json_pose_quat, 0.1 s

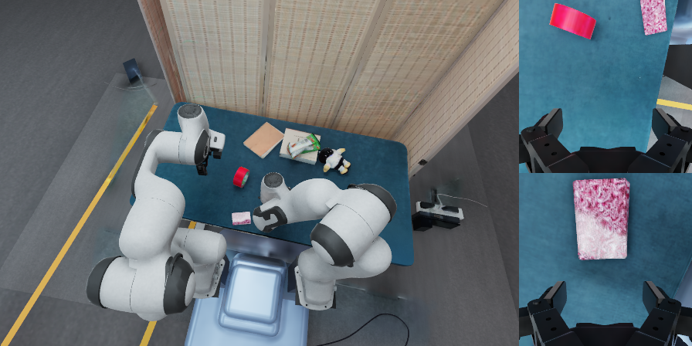R 249 -21 68, 0 -1 -100, -98 -20 0, 72. L 334 253 314, 1 1 -100, -100 0 -1, 85. Camera -169 12 1244, 46 2 -89, 9 -100 2
{"right": {"position": [0.249, -0.021, 0.068], "rotation": [0.002, 0.773, -0.634, 0.003], "gripper": 0.072}, "left": {"position": [0.334, 0.253, 0.314], "rotation": [0.008, -0.707, 0.707, -0.002], "gripper": 0.085}}

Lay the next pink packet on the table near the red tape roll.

{"right": {"position": [0.254, -0.045, 0.068], "rotation": [0.001, 0.774, -0.633, 0.003]}}
